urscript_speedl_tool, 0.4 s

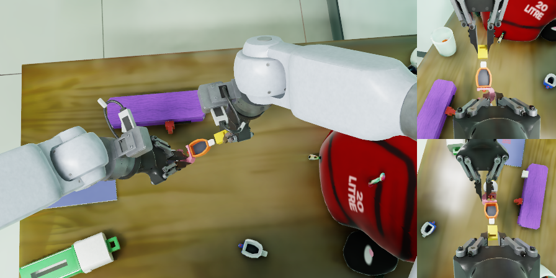R 31 1055 317, -20 98 -5, -29 -1 96, 20. L -45 1096 275, 58 80 18, 31 -1 -95, 11. Camera 1229, 0 96 28, 100 0 0

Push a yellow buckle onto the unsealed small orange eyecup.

speedl(in_tool([0.005, -0.003, 0.011, 0.03, -0.01, 0.00]), a=5) # right
rq_move(255) # right
speedl(in_tool([0.000, 0.000, 0.000, 0.00, 0.00, 0.00]), a=5) # left
rq_move(255) # left
